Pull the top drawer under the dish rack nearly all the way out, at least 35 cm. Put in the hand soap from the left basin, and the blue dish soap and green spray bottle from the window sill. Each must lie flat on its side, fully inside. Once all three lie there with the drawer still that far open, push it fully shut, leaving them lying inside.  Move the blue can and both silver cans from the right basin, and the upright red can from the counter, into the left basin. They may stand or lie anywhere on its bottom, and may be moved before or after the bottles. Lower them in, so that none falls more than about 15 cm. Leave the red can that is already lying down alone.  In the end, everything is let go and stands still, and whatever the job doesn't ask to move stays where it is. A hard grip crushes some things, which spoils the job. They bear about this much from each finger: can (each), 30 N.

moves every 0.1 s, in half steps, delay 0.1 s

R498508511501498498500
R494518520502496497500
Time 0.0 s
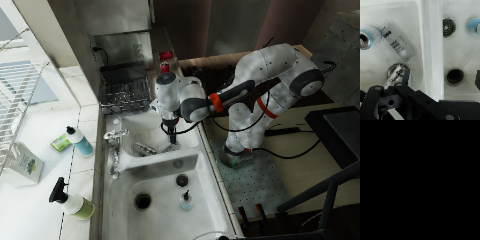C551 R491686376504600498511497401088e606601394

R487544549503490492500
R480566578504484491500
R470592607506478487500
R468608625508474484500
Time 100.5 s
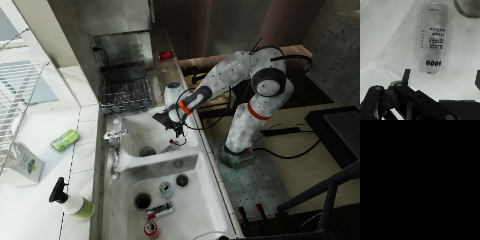C551 R488739408495598482429509570088e575597390

R472586467498514499500
R472548481498510499500
R471524490497506501500
R470508495
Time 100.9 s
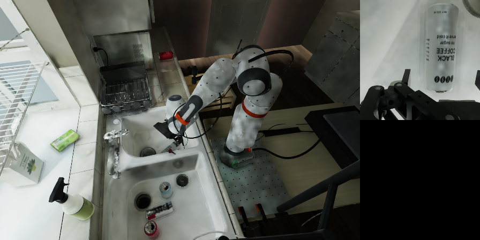C551 R488749405494598483432509573088e565598392

R470500495
R470498495
R470500495
R473500494
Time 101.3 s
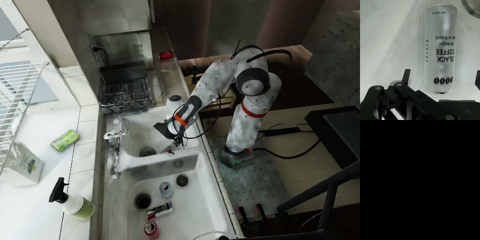C551 R487749405493598482433509573088e564598392

R481504497
R491504499
R499504502
hold
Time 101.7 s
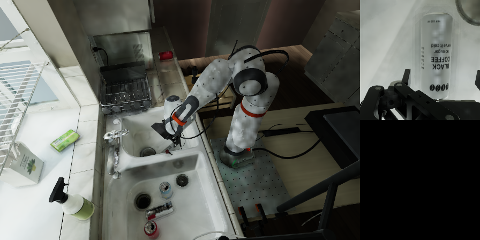C551 R484749404493598482433509574088e562599392

hold
R504496498
R502496497
R502496497
R504496498
R503496499
R503496499
R503496499
R501496498
R500496500
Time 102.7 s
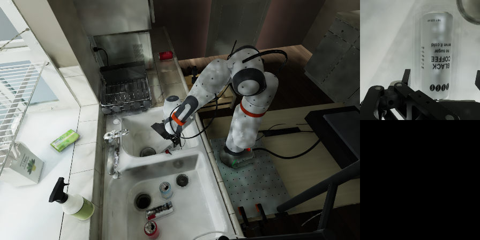C551 R484750404494598481433510574088e561599393

R500496500
hold
hold
hold
hold
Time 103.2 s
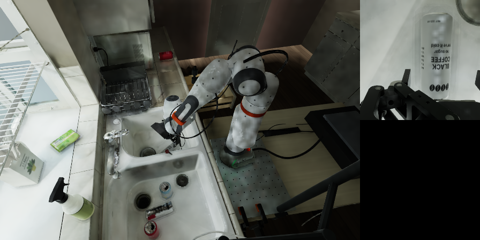C551 R484749404493598481433510574088e561599392

hold
R500522500
R498544499
R494580494501498498500
R488612492
R485624490
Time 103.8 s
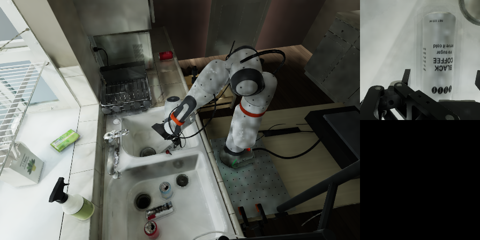C551 R484753403493598479433511573088e557600393

R482624488
R479604491
R481584497
R482556502
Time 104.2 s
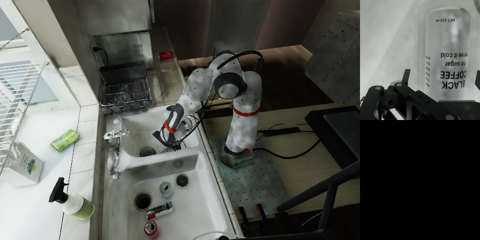C551 R484767400494598480432511573088e543606395

R484536506
R487524508503500502464
R490518508503500502464
R491516506503500502468
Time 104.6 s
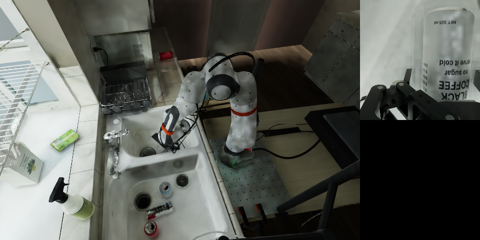C551 R483771400494598480432511573079e538609396

R495514504502500501478
R498498503502500501487
R499482504
R503458507
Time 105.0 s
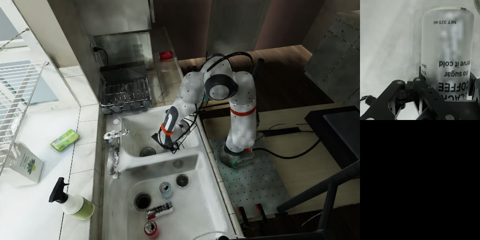C551 R482772401493598481432510573052e537609397

R504434508
R507424507
R516420498
R523438491
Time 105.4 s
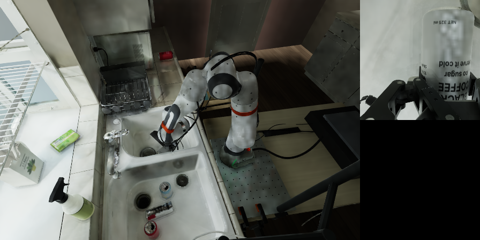C551 R479767404492598482432508573052e540607396

R527456489
R529472488
R528480490499500494500
R525484490499500494500
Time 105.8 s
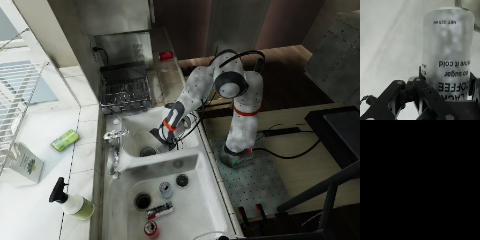C551 R479762404491598482432507573052e546605395

R524484489499500494500
R518482490
R512484493
R507490497
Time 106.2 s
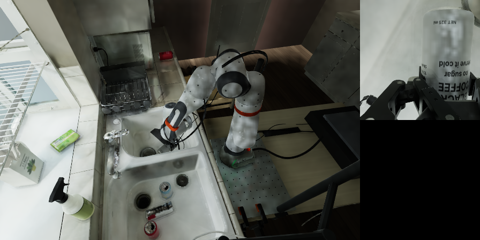C551 R482761402494598481432509572052e548604394

R503496499
hold
R499504502
R496506502
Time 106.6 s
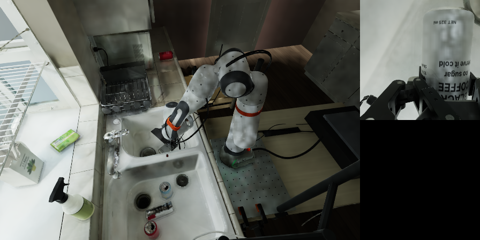C551 R483760402494598481432509573052e550603394

R496504502
R496504502
R496504502
R497504501
R497504501
R497504501
R497504501
R497504501
R494504501
R494502501
R494502501
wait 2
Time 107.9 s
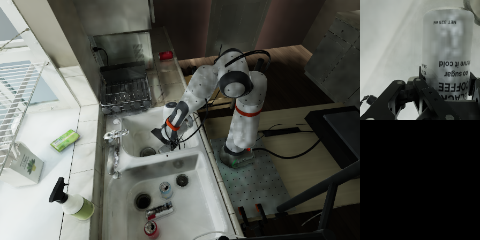C551 R483760402494598481432510573052e549603394

hold
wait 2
R497484501502496501500
R492470502501490503500
R480428501501478506500
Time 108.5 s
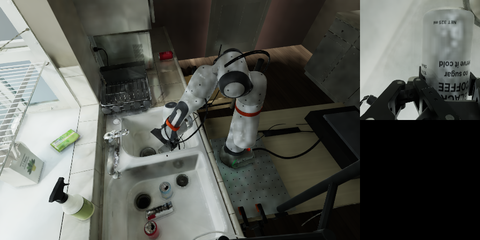C551 R482760402494598481431509572052e550603394

R473388501500468507500
R464342500500456512500
R462312499500448514500
R466302494500440514500
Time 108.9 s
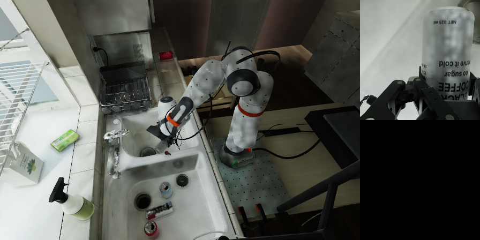C551 R475744403494598481417506556052e560600392

R472304489500436514500
R489340459500428512500
R503374430502424508500
R524424384502416504500
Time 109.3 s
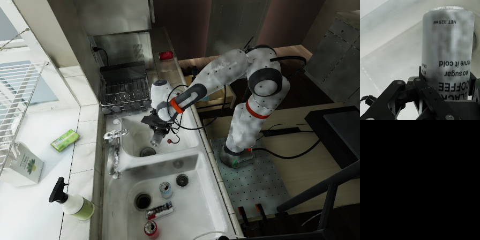C551 R470720400494598480405500530052e574597390

R538458348504410501500
R549482324506406499500
R556492317507406497500
R558496318505406496500
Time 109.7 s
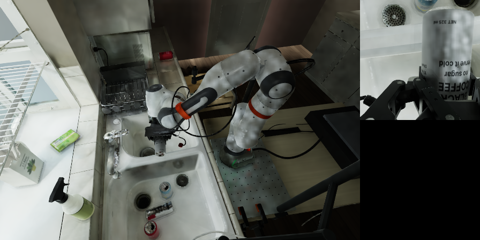C551 R474713378502598481401500487052e580597387

R558496321505406496500
R555494323505404496500
R552496323505404496500
R548510328506406494500
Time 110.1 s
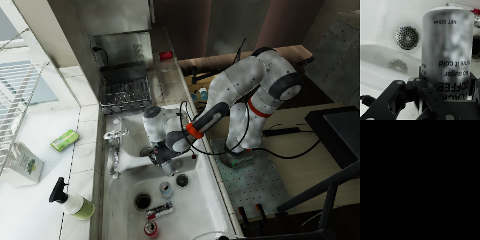C551 R483713350511599488418503443052e581597384

R548524333504406493500
R550558351503410492500
R554588368503414492500
R556622386503416492500
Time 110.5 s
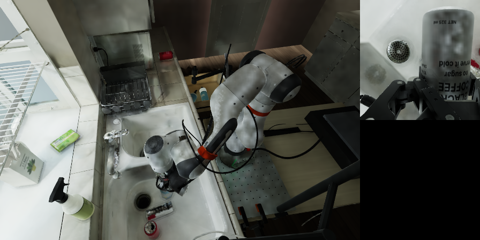C551 R493719324516599500456507411052e572598380

R555646395501418496500
R556660400499420494500
R558666402499422494500
R555664409499430494500
